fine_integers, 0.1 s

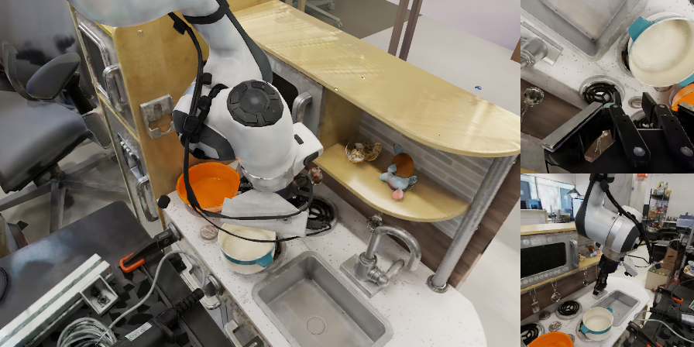R 560 79 169, 29 18 -94, -64 77 -5, 32. Camera 211 -333 777, 43 58 -69, 81 -59 0
55989,7937,16895,-9561,26294,1049,3196

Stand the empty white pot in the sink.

54804,7670,14863,-9955,26616,1521,3239
